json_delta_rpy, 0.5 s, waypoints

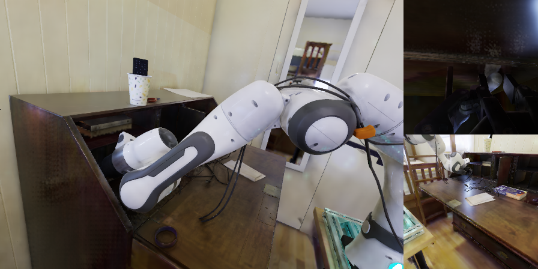R 871 182 15, 77 7 -63, -10 99 -1, 28. Camera 366 587 421, 31 -90 -32, -91 -38 17

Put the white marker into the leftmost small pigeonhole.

{"arm": {"position": {"x": -25.3, "y": -3.7, "z": 23.6}, "rotation": {"roll": 0.1, "pitch": 0.8, "yaw": 0.4}}}
